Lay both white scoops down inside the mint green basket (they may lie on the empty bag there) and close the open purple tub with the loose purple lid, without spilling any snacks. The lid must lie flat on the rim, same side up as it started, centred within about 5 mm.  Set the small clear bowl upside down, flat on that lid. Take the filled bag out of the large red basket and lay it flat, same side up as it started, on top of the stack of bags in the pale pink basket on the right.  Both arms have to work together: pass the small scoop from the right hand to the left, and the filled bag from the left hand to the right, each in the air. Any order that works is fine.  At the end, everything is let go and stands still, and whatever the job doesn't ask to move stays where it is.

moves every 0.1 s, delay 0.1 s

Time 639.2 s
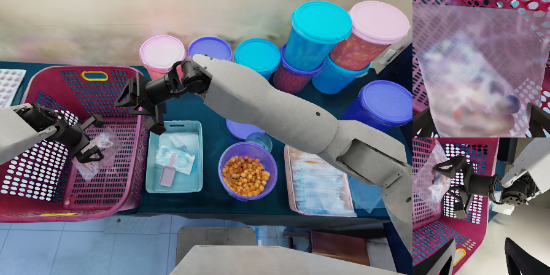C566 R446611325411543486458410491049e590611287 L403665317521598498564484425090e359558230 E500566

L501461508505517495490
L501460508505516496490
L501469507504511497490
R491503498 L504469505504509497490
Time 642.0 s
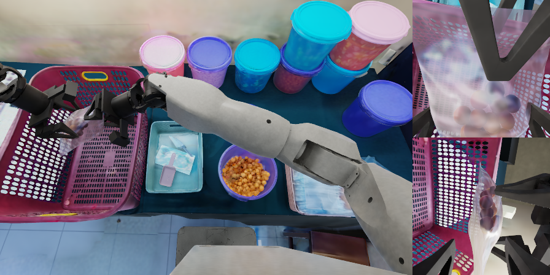C566 R422621322411543486458410491049e569614287 L410625321537593497520489403089e357549223 E500566

R500500499501500501460
R500500499500500500465
R501501500500500499485
R501501501500500499490
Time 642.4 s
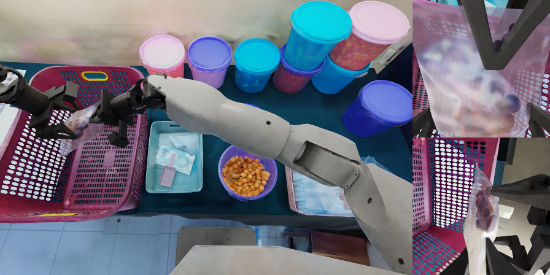C566 R421621322410542486460409490011e569614287 L410626321537593497519489403089e357549223 E500566

R501501502500501499490
R501500501500501499490
hold
hold
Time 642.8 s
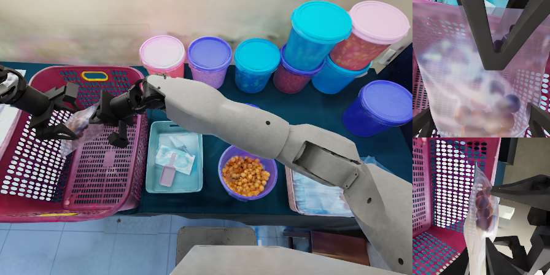C566 R421621321411542486459409490011e569614287 L410626320537593496519488403089e357549223 E500566

hold
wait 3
L498497502500499500514
L498496503
L497495503
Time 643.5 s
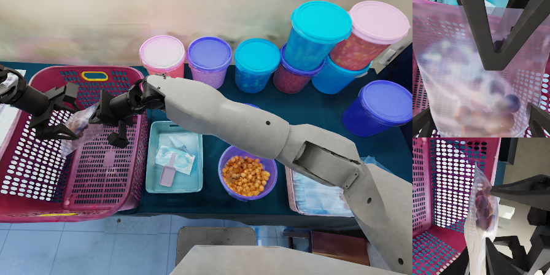C566 R421621321411542486459409490011e569614287 L410626320537593496519488403089e357549223 E500566

L497494504
L494489503
L491484502
R514496498 L490482500
